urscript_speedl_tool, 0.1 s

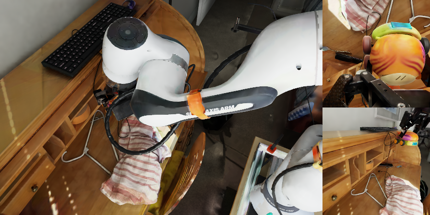R -138 543 466, -23 91 35, -85 -1 -53, 71. Camera 963, 0 79 62, 100 0 0

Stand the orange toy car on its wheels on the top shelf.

speedl(in_tool([-0.111, 0.233, -0.075, -0.41, -0.24, -0.75]), a=5)
rq_move(167)
